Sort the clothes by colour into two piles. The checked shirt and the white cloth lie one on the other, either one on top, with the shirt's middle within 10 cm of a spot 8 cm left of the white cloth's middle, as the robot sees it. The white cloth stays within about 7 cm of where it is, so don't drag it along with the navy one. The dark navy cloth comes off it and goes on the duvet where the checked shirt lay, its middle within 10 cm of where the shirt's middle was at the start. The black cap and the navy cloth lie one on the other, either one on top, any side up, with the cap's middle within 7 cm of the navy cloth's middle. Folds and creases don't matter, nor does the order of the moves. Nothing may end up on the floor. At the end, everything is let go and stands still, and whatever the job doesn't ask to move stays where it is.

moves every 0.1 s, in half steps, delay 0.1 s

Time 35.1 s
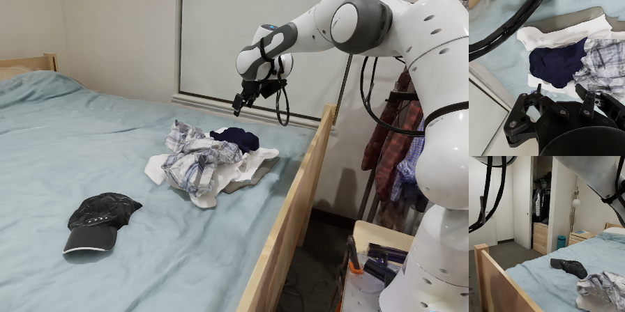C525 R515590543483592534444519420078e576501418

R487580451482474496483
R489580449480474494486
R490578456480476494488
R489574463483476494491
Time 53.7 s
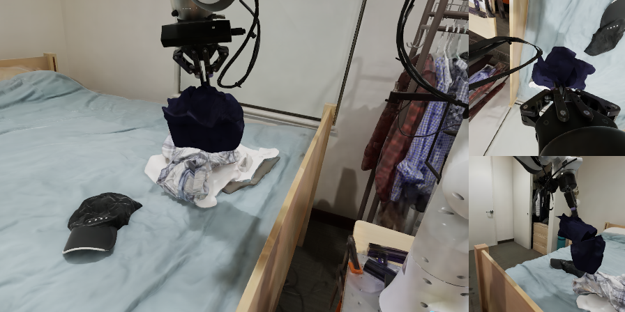C525 R486543440517591538401516505009e583466365

R472538449506528500491
R472552455503520500491
R472562455503514500491
R476576459504508499491
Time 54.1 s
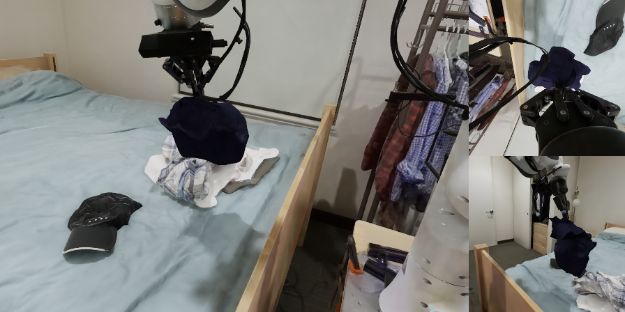C525 R483549430520591537403515517009e581467365

R483588463504506499491
R484594467
R486572480
R486574483
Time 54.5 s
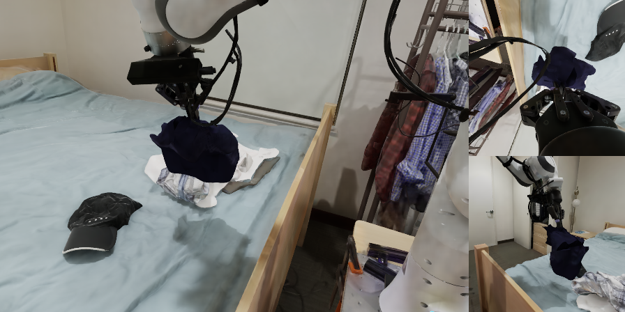C525 R482561424523590537403517519009e577468366

R486578480
R486590477
R487572482
R486576480
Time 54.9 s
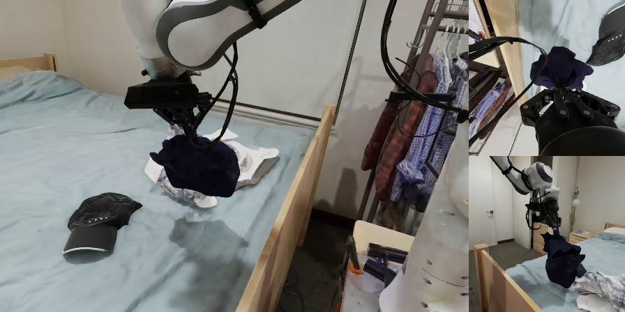C525 R481571421523590537403517519009e575469367

R486580477
R484590473
R487572479
R486576477
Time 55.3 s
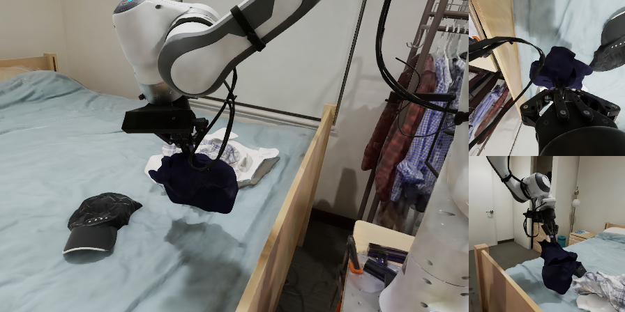C525 R481582417523590537403517519009e571471368

R484578473
R484588467
R486570475
R486570466
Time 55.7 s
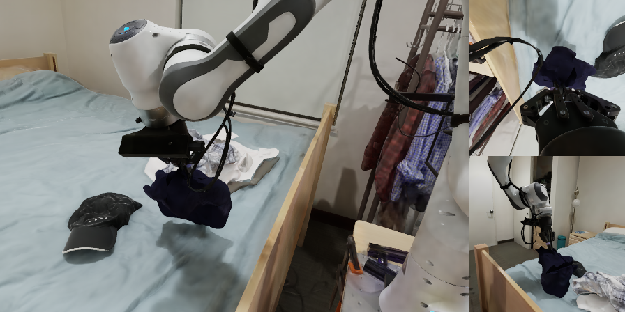C525 R480592413523590538403517519009e567473370

R483572458
R484566459
R484568448
R483570438
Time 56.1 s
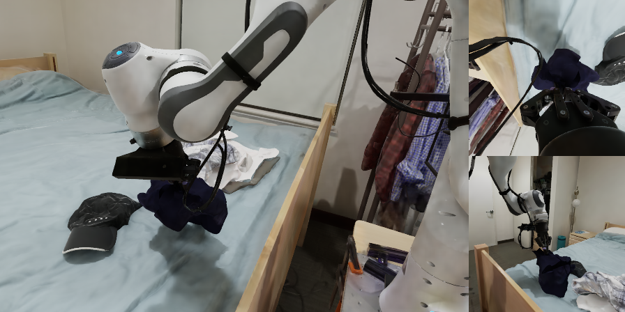C525 R478600407523590538403516519009e563475370

R487560448
R486562443
R484564439
R487558451
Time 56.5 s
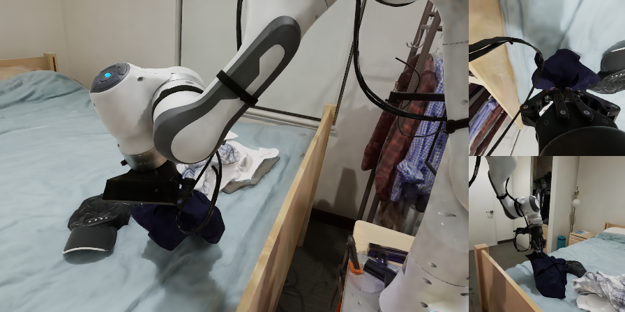C525 R476607397523590538403516519009e559478369

R486562449
R483560452
R484550465
R482550467
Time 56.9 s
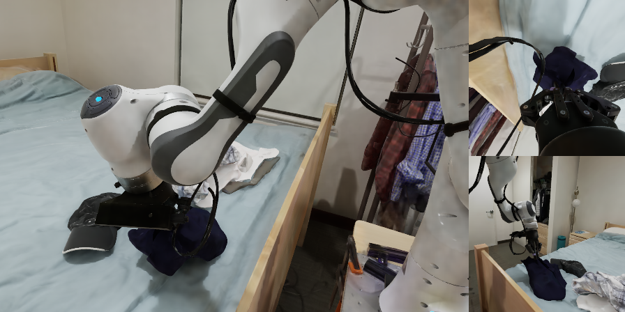C525 R476613390523590538403517519009e555480369

R482548470
R480548472
R480542477
R480540480
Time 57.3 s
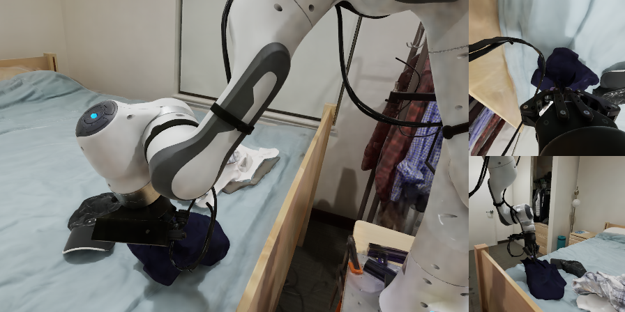C525 R476618387523589538403517519009e553482368

R482536482
R483536483
R483536483
R483536483
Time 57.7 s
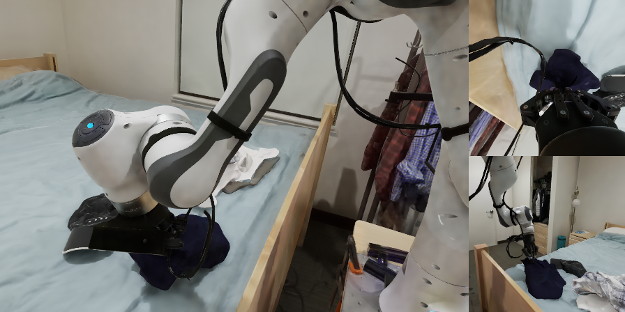C525 R475620385523589539403516519009e551483368

R484536482
R484534484
R486530489
R486526492
